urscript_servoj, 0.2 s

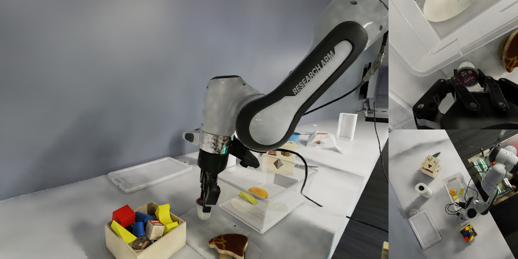R joints 13 2 16 -138 -11 147 -17, 467 240 59, 15 0 -99, -81 58 -12, 44. Camera 135 594 359, 72 -67 -19, -67 -74 3
servoj([0.2196, 0.0271, 0.2724, -2.4074, -0.1837, 2.5646, -0.2998])
rq_move(127)

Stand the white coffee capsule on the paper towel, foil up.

servoj([0.2196, 0.0529, 0.2713, -2.3940, -0.1983, 2.5786, -0.2917])
rq_move(246)
